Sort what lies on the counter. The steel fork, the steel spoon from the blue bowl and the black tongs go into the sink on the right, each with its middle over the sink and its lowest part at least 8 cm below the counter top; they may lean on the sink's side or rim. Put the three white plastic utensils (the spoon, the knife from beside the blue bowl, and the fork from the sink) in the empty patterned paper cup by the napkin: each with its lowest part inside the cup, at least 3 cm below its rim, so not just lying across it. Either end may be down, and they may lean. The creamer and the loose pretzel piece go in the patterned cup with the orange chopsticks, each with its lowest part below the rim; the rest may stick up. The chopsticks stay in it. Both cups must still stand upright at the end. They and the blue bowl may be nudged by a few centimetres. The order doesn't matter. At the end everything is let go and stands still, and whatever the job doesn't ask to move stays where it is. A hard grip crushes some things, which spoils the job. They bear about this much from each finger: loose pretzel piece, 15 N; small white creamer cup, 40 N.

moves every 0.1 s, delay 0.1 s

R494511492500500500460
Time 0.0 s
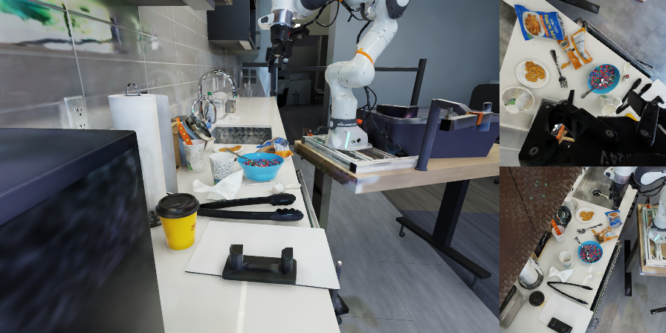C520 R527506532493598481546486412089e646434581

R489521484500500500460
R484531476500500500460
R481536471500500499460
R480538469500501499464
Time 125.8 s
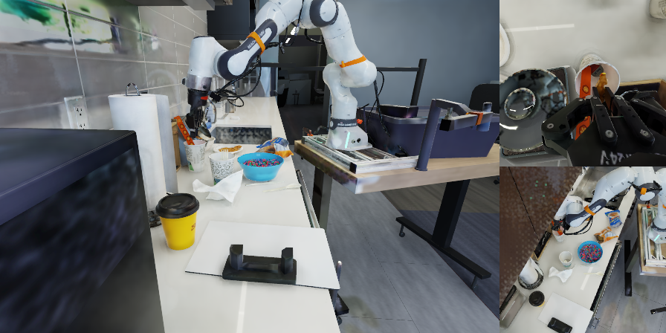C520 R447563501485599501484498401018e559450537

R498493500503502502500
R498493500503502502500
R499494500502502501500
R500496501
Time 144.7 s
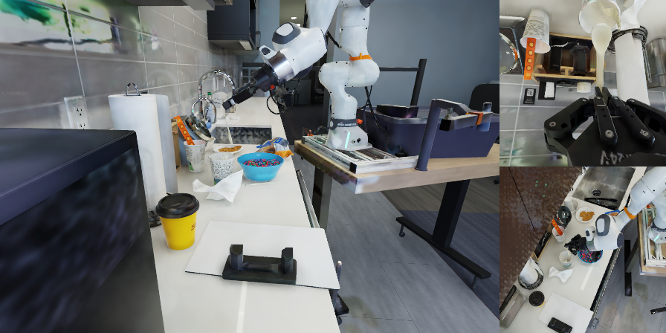C520 R481529459417556494508501400009e593431539

R506497501
R503499499
R500501498
R499502497
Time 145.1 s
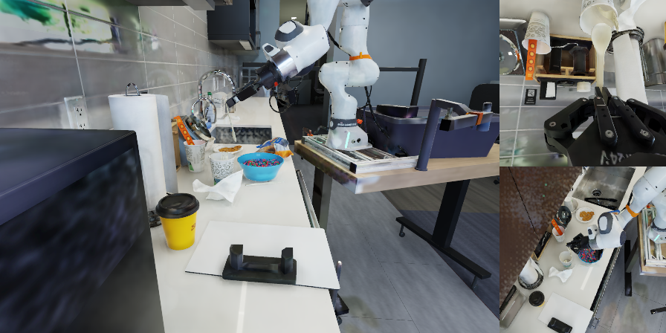C520 R483527460418556493509499400009e594430543

R497503498
R497502499
R496502499
R497502499
R497502499
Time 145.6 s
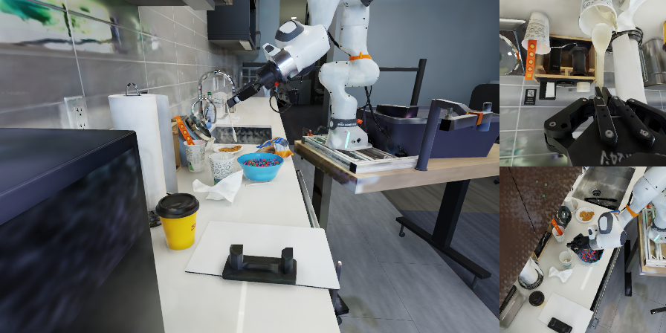C520 R484528459418556492509499400009e594430543

R497502498
R498502498
R498501497
R498500497
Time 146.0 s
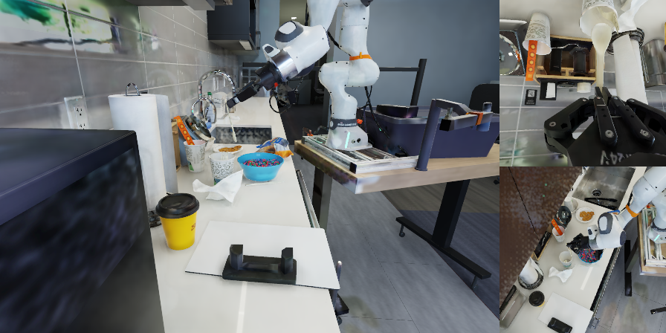C520 R483528460418556493508500400009e594430542

R498499497
R498499498
hold
hold
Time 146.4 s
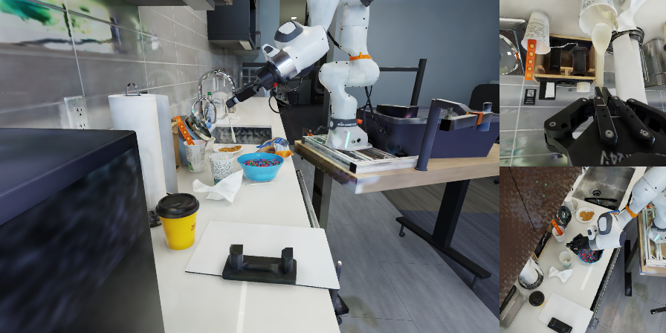C520 R483528459418556493509500400009e594430542

hold
hold
hold
R488502499
R474503498
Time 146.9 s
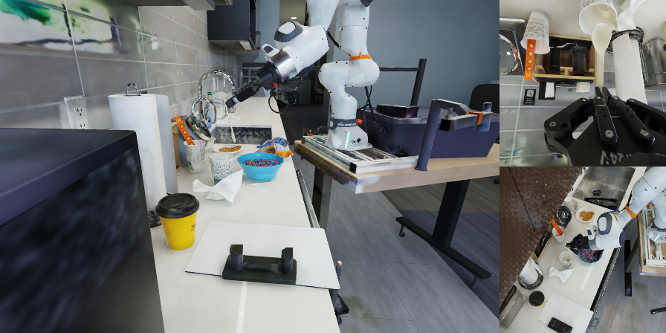C520 R483528459418556493509500400009e593430541

R463508497
R457512496
R464524496
R472533495
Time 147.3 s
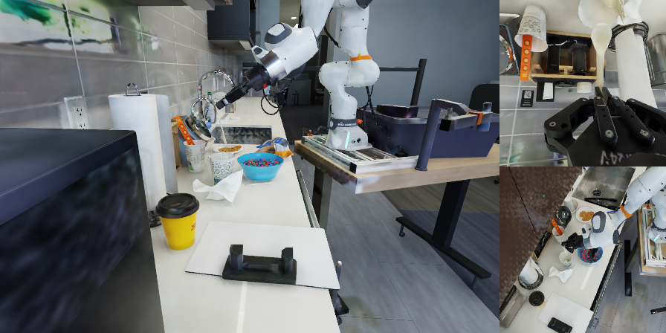C520 R474530459418557492508498400009e590433537

R483540495
R491543494
R494542494
R495539495
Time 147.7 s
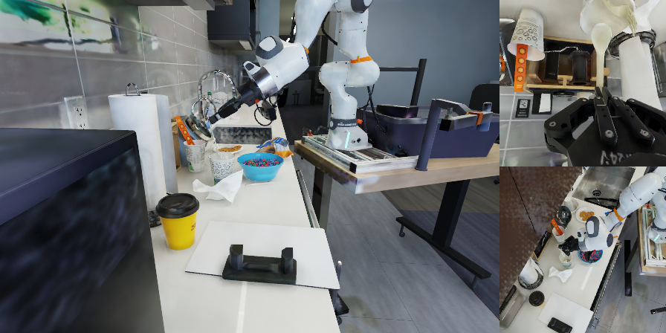C520 R469542459418557493509500400009e585438529

R496527495
R496523495
R496519495
R497517495
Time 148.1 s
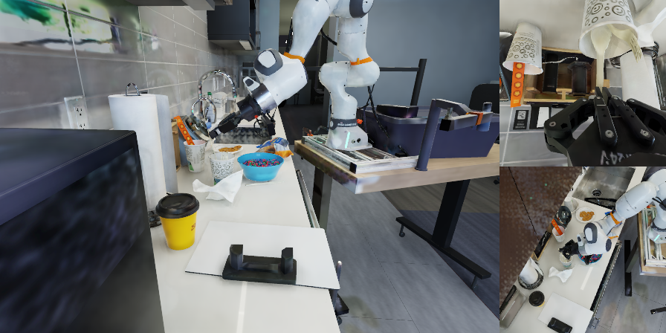C520 R469553459418557493508500400009e583443523

R497514496
R497511496
R497508496
R497507496
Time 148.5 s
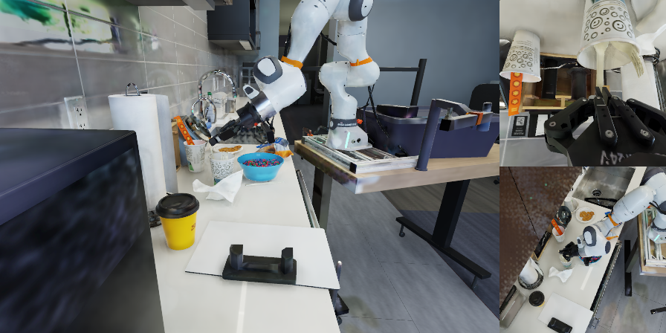C520 R469558458418557493508500400009e581446520

R498506496
R498506496
R498506496
R500500500500500500500
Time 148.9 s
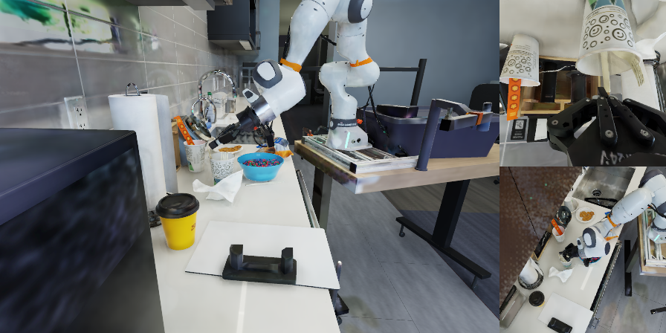C520 R469561458418557493508500400000e580447519

R500500500
R500498500
R500497499
R500497499
R507484500500499498521
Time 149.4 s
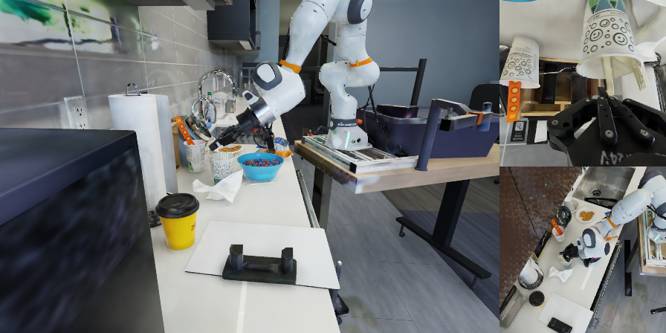C520 R468562458418557493508500400000e580448518

R514472500500498495521
R525464499501495489518
R535458501502493484509
R545464503503491480500
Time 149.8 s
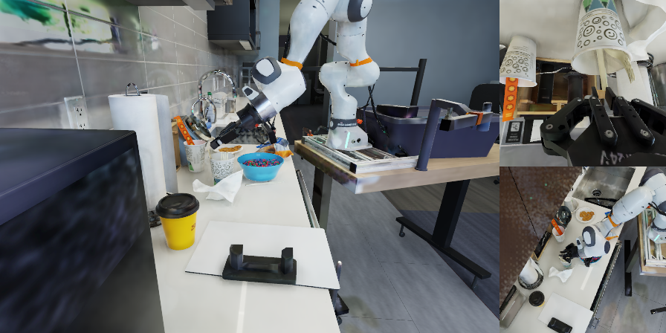C520 R471559456422562491511499401021e581446521

R553473504504490478500
R557489504506489477500
R558502503507488476500
R556513502508487475500
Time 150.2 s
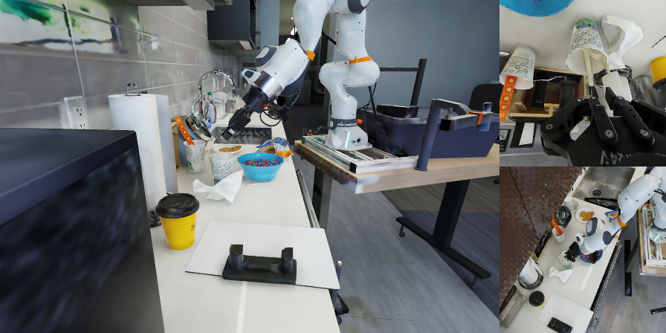C520 R482552453438577486520499402022e583439530

R552519501509487475500
R546525503510487476500
R542530506511487476500
R535536508512487476500
